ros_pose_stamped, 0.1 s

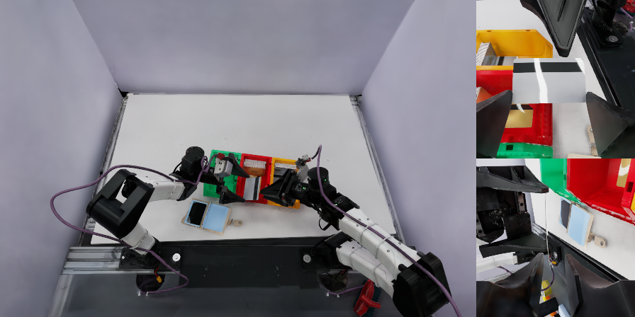R 181 -82 157, 45 78 -43, -10 -44 -89, 23. L 206 -9 146, -16 -98 -11, -99 16 1, 85. Camera -169 17 957, 52 -1 -86, 0 -100 1
right_pose: {position: {x: 0.1809, y: -0.0816, z: 0.1566}, orientation: {x: -0.830, y: 0.162, z: -0.170, w: 0.505}}
right_gripper: {position: 0.0233}
left_pose: {position: {x: 0.2063, y: -0.0094, z: 0.1462}, orientation: {x: 0.486, y: -0.564, z: 0.428, w: 0.513}}
left_gripper: {position: 0.0846}

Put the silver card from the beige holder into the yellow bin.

right_pose: {position: {x: 0.1905, y: -0.0726, z: 0.1559}, orientation: {x: -0.824, y: 0.161, z: -0.182, w: 0.511}}
right_gripper: {position: 0.0218}
left_pose: {position: {x: 0.2061, y: -0.0094, z: 0.1462}, orientation: {x: 0.486, y: -0.563, z: 0.429, w: 0.512}}
left_gripper: {position: 0.0801}
